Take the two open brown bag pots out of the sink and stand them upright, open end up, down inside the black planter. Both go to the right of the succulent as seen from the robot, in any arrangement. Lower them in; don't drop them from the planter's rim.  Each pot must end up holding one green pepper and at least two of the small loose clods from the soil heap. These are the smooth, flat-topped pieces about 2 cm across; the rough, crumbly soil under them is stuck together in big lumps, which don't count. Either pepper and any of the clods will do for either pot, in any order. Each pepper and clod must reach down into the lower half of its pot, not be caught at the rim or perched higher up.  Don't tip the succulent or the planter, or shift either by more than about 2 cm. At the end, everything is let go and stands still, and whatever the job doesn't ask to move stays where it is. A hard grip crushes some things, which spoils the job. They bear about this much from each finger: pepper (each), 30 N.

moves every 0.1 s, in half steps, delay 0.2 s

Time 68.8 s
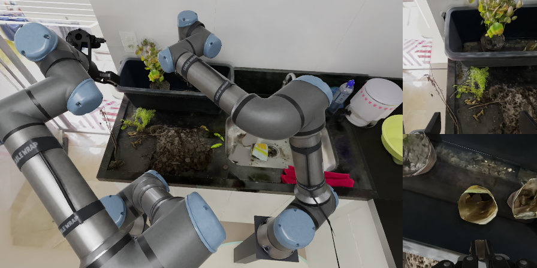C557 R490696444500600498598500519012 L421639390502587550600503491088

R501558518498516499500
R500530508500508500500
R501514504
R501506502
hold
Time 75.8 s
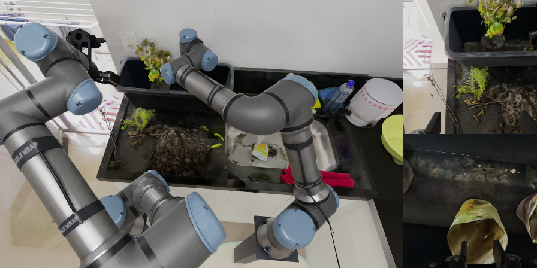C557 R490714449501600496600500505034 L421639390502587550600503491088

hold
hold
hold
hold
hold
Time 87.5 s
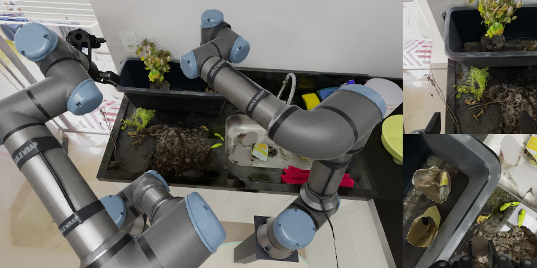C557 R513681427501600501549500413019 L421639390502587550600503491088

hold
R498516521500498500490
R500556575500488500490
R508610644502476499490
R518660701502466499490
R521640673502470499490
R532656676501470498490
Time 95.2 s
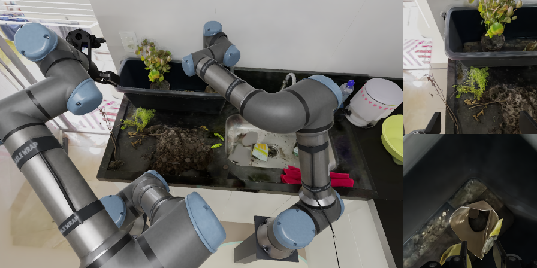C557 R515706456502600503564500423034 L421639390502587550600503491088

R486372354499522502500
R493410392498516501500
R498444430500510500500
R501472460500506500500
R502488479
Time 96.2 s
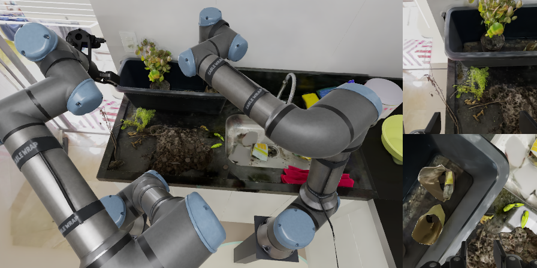C557 R511680429501600502552501415034 L421639390502587550600503491088

hold
R494510495500502500500
R482534480500508500500
R464570456500516500500
R446608424499526502500
R434646392499534502500
R433676359499542502500
R440692334499546502500
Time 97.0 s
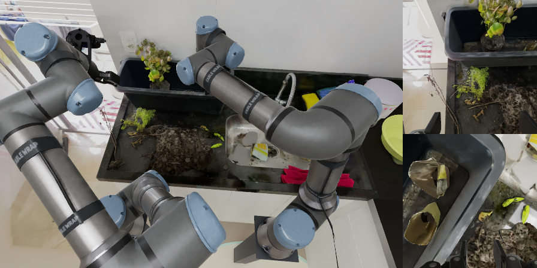C557 R508688424502600502547501412034 L421639390502587550600503491088

R457652365499536502500
R471652354499538502500
R487644352499536502500
R498642348499538502500
R506626358499534502500
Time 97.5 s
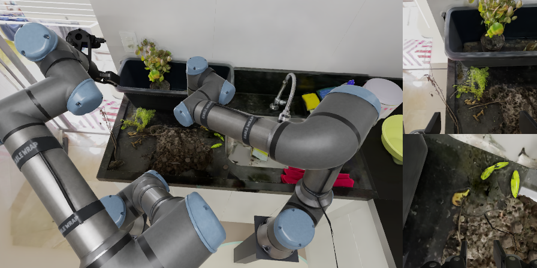C557 R500713403501600501528500404034 L421639390502587550600503491088

R510598386498528501500
R508564422498518501500
R505538455500510500500
R501518477
R500508487
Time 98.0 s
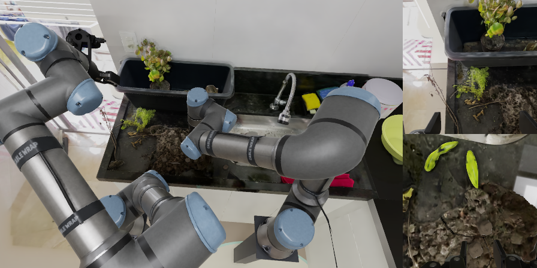C557 R500730384500600500512500401034 L421639390502587550600503491088

R498504494
hold
hold
hold
hold
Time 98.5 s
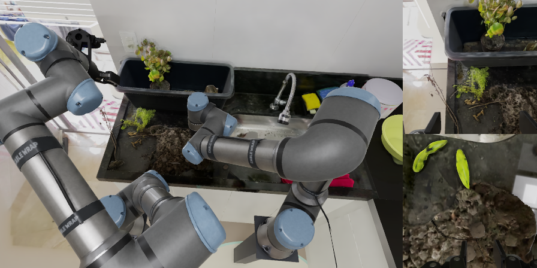C557 R501732382500600500510500401034 L421639390502587550600503491088

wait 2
R501512502
R502524501
R502534501
R504542501
R504542501
R504540501
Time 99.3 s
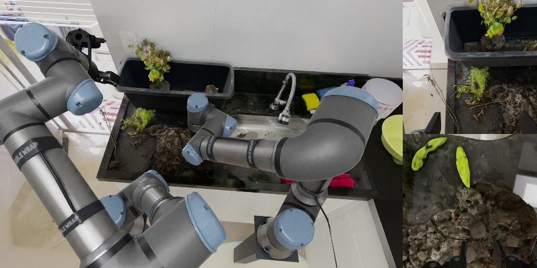C557 R500733382500600500510500401034 L421639390502587550600503491088

R504538501
R504534501
R504532499
R504528499
R504526499
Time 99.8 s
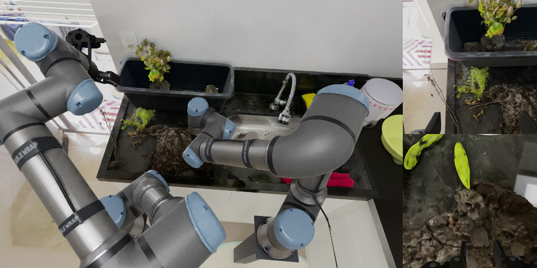C557 R500739382500600500511500401034 L421639390502587550600503491088

R504524499
R504522501
R504520501
R504518501
R504518501
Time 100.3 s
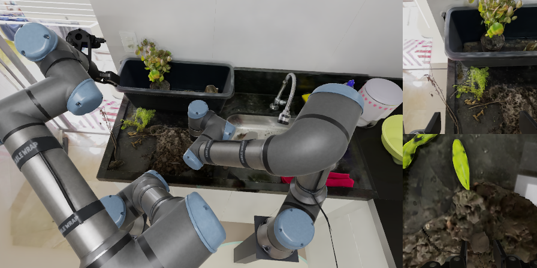C557 R501742382500600500511500401034 L421639390502587550600503491088

R504514499
R502510499498500501477
R502508499498500501477
R502506499498500501477
R504506499
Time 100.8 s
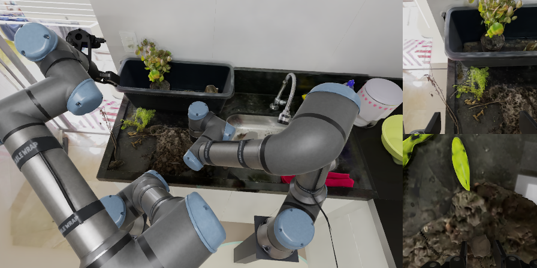C557 R501744382500600500511500401034 L421639390502587550600503491088

R504504499499500498492
R504504499499500498492
R504504499499502498492
R504504499
R504504499
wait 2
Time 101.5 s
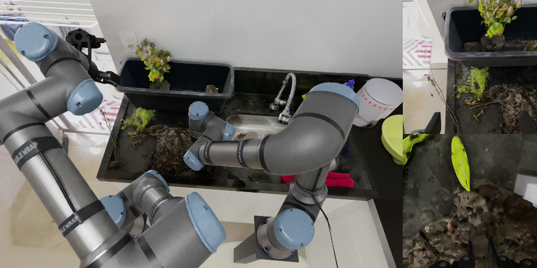C557 R501745382500600500510500401018 L421639390502587550600503491088

R502488499
R502476499
R502476499
R499478502
R497482503
R497488503
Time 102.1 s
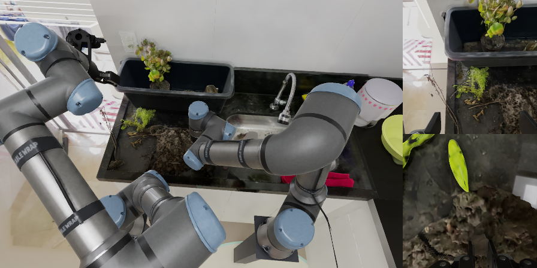C557 R502744382501600499510499400018 L421639390502587550600503491088

R497492503
R497494503
R497494503
R499496502
hold
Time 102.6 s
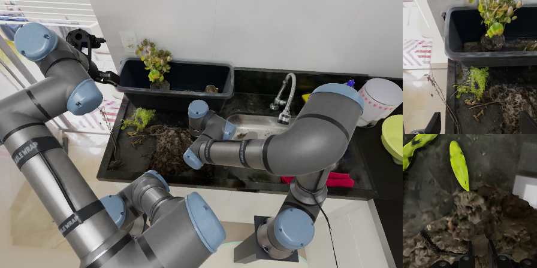C557 R501742382501600499510499400018 L421639390502587550600503491088

hold
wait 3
R500494508500498500490
R503472530500494500490
R511438564500486500490
R522396602500480500490
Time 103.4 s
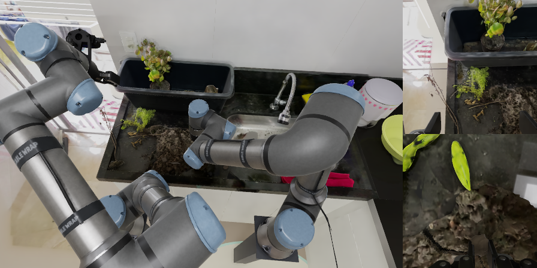C557 R501741383500600500510500400018 L421639390502587550600503491088

R542352634500472500490
R565312656500468500490
R558344625500474500490
R580322627500470500490
R601308620500470500490
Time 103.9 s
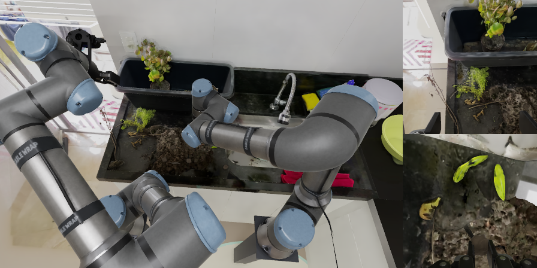C557 R505725398500600500520500402018 L421639390502587550600503491088

R620290616500468500490
R601332587500474500490
R605336573500476500490
R598358554500478500490
R583384540500482500490
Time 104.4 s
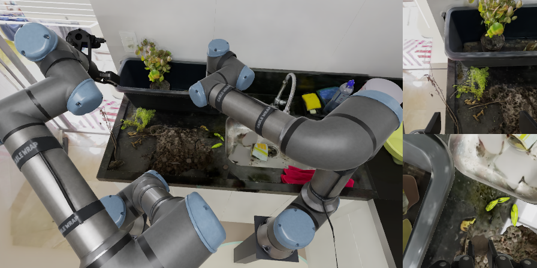C557 R519698416500600500535500406018 L421639390502587550600503491088

R560418526500488500490
R538448514500492500490
R519472507
R509486502
R504494501
